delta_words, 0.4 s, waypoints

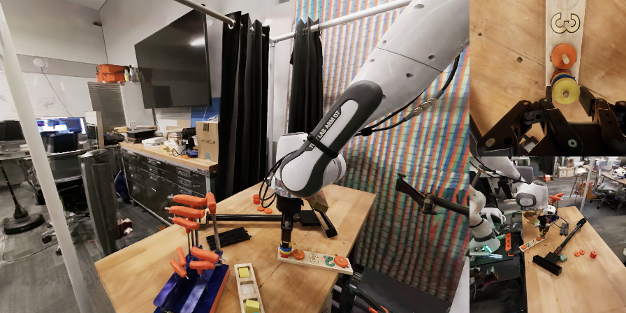R 155 411 528, 0 100 1, -28 1 -96, 36. Camera 474, -1 24 97, 100 2 0

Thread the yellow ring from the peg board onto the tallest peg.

R right 0 tipaway 0 close 30
